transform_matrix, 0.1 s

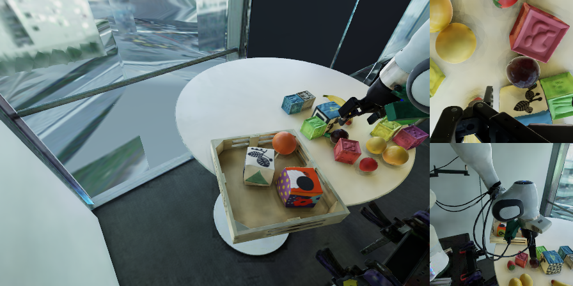R 477 -176 106, 20 -11 -97, 50 87 0, 87. Camera 323 445 518, 57 -39 -72, -56 -83 0
matrix: -0.846 0.495 0.198 0.477 0.482 0.869 -0.114 -0.176 -0.229 -0.001 -0.973 0.106; gripper: 0.087

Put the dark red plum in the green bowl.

matrix: -0.845 0.498 0.195 0.488 0.484 0.867 -0.114 -0.180 -0.226 -0.002 -0.974 0.063
